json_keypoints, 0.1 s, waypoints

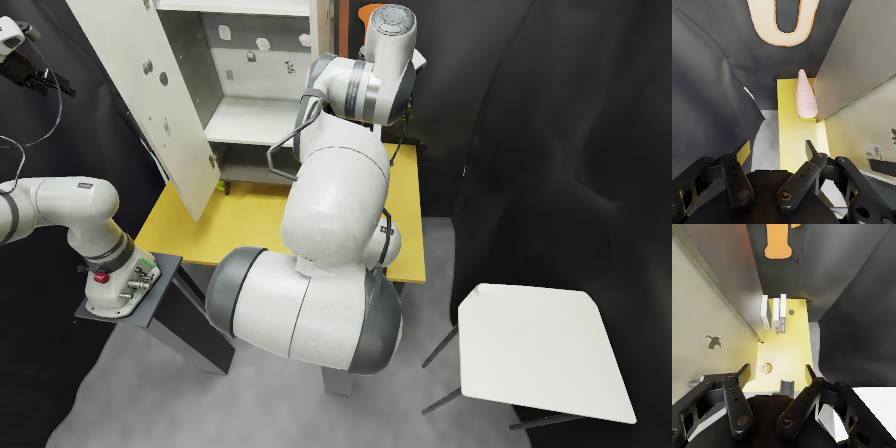R 346 -387 586, 49 -1 -87, 3 -100 3, 86. L 347 541 585, 48 -2 -88, -1 -100 2, 88. Camera -384 -383 1105, 59 9 -80, 15 -99 0
{"right": {"points": [288.0, -385.6, 691.2, 344.9, -334.0, 584.8, 347.8, -440.0, 587.8]}, "left": {"points": [289.5, 543.0, 690.2, 346.7, 486.7, 585.9, 347.3, 594.9, 583.9]}}

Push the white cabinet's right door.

{"right": {"points": [285.6, -381.3, 692.4, 344.7, -340.6, 591.0, 355.2, -403.9, 592.0]}}
